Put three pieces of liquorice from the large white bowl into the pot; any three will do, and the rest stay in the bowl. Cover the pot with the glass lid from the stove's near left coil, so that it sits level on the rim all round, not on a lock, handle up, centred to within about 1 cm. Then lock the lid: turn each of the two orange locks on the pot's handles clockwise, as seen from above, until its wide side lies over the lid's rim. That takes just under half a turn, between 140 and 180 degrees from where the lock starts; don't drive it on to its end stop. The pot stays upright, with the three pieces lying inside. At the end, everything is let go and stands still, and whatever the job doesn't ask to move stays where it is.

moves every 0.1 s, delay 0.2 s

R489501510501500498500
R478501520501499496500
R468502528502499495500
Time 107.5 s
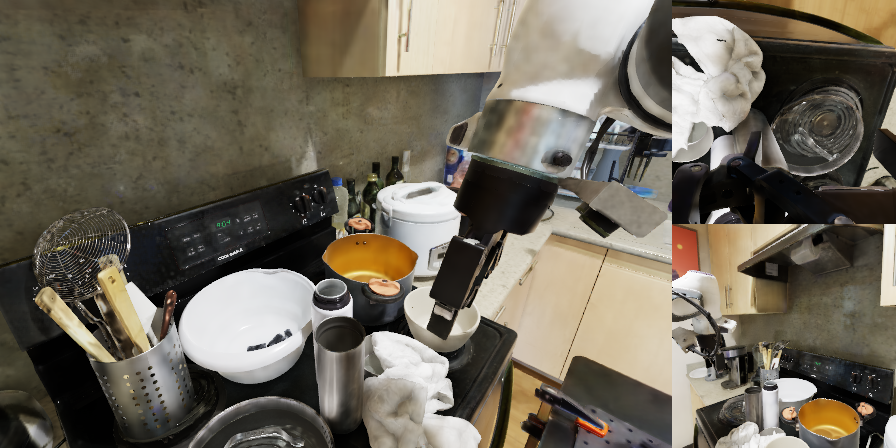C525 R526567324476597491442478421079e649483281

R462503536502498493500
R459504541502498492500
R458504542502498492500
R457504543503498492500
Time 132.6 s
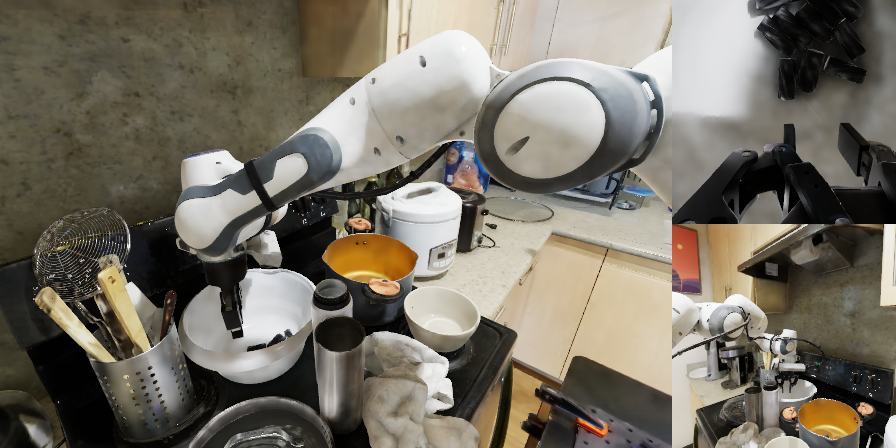C525 R445623381502600496528496404033e547517338

R493521511503499501500
R493519511503499501500
R493518512503499502500
R492517512503499502500
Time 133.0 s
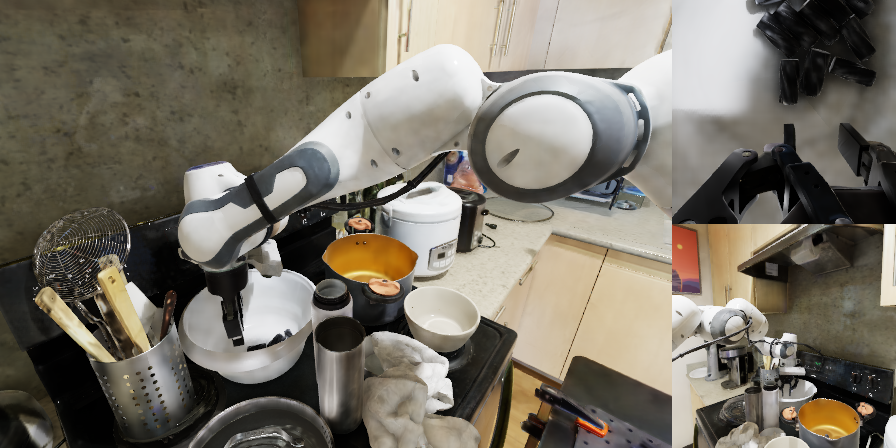C525 R445627381502600496528496404033e547519339

R493517512503499502500
R494514512503499501500
R494512512503499501500
R493509512503499501500
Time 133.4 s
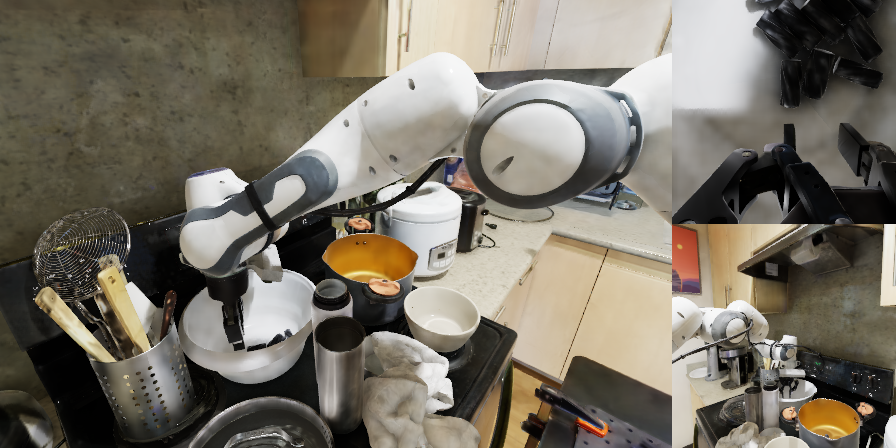C525 R445630381502600496528496404033e546521339

R493508512503499502500
R494508512503499501500
R495508510503499501500
R496506507
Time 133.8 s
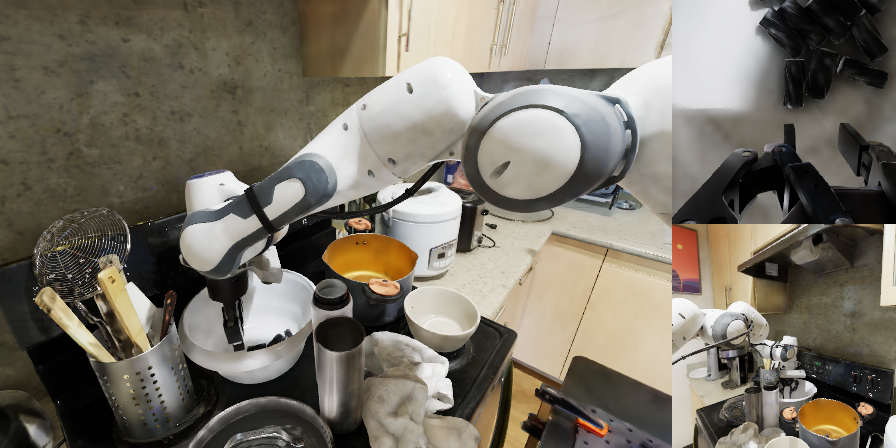C525 R444631382501600497528497404033e546522339

R497503503
hold
hold
R500498499
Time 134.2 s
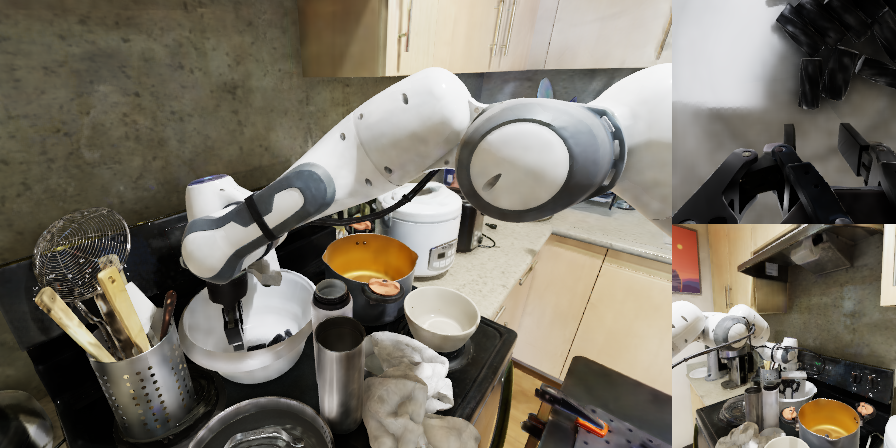C525 R443633384501600499529499404033e545524340

R501498498
R502499498
R502499498
R502499499
R502499499
R503499499
R503499499
R503499499
R503499499
R503499499
R502499499
R502499500
R502499500
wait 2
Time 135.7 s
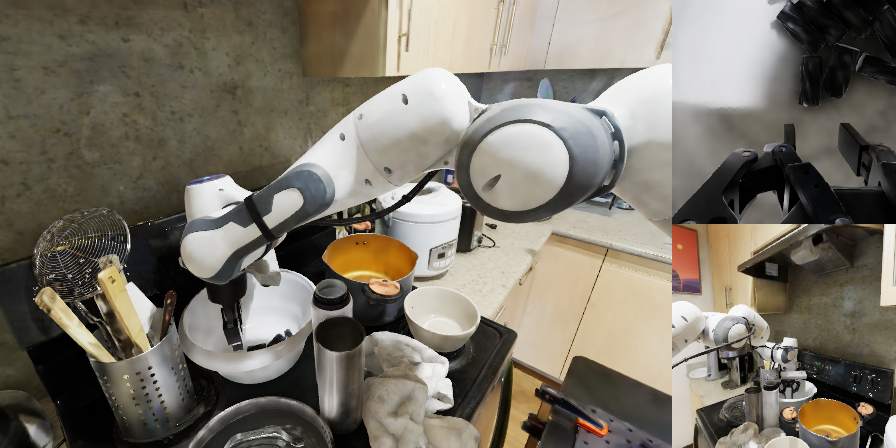C525 R443632384501600499529499404033e545524340

hold
hold
hold
hold
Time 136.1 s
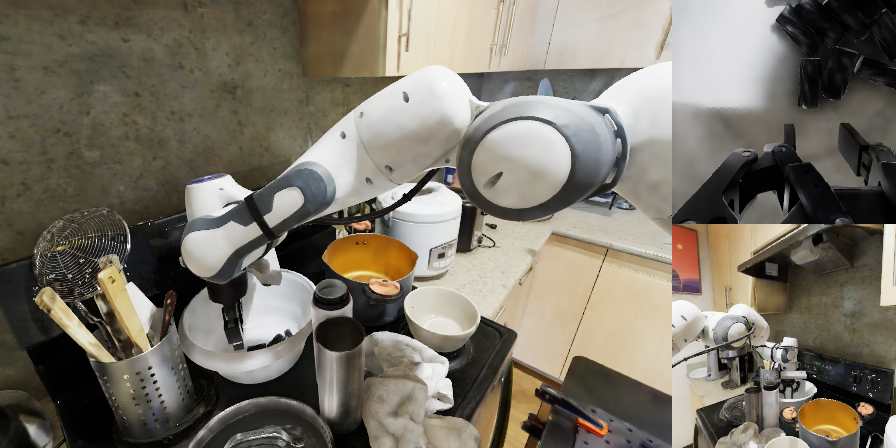C525 R444632384501600499529499404033e545524340

R498508501500501500500
R497516503500503500500
R497521503
R496525502
R494524502
R493520501
R492514501
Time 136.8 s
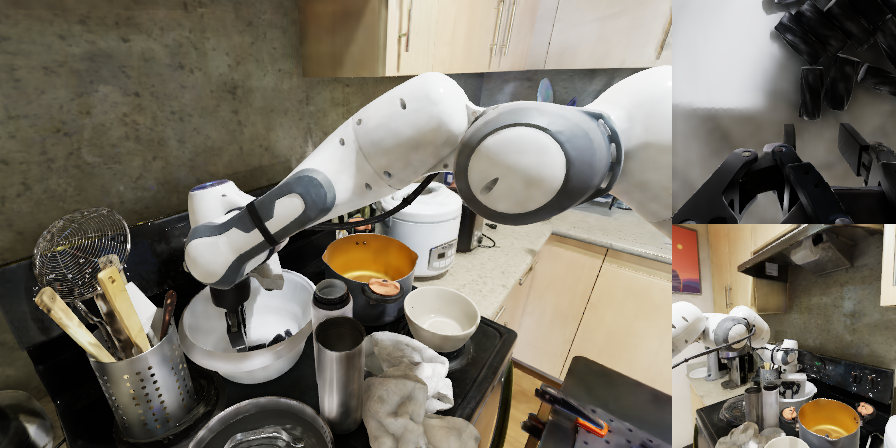C525 R445637384502600499528499404033e545525340

R492509501
R496506503
R499505504
R502506504
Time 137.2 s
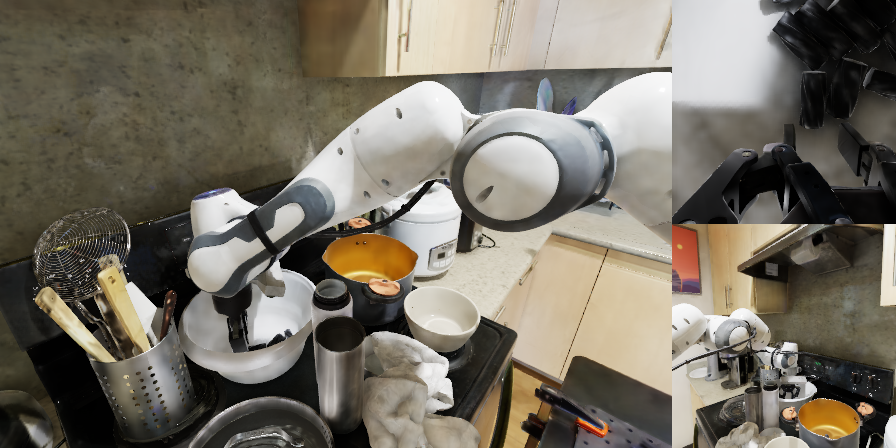C525 R445639384502600499528499404033e544526340

R505505503
R506504503
R508502503
R506500502
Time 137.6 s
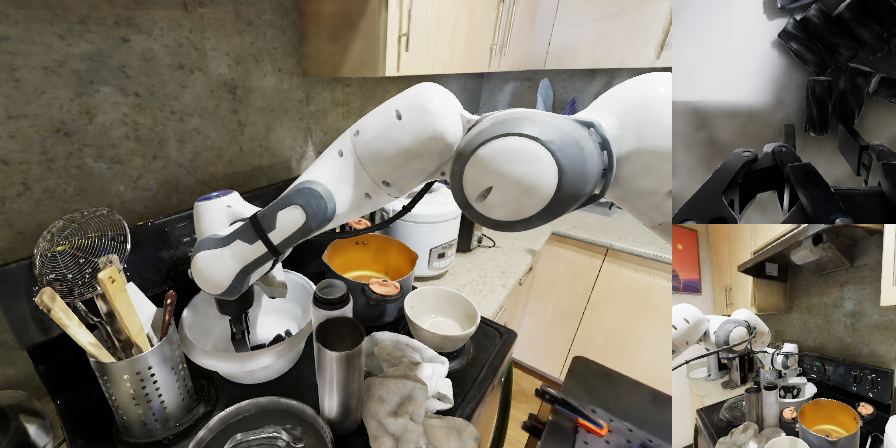C525 R446641385502600500527499404033e545526340

R504499501
R502499500
hold
hold
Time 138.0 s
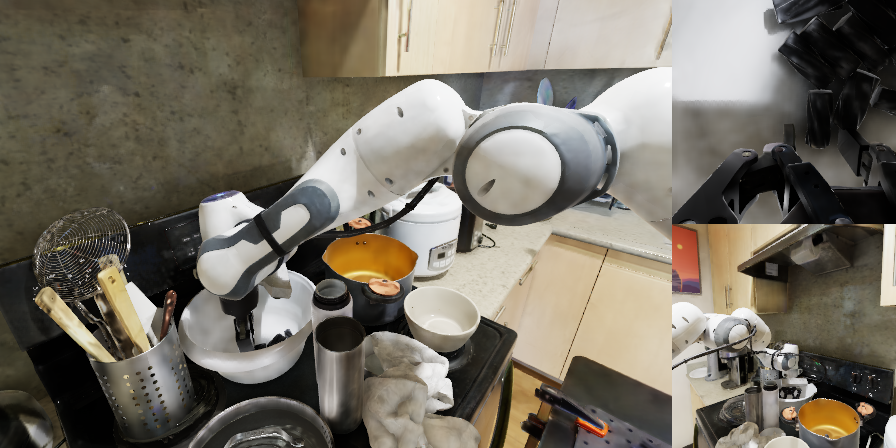C525 R448640386502600500527499404033e545525341

hold
hold
R498500499
R498500499
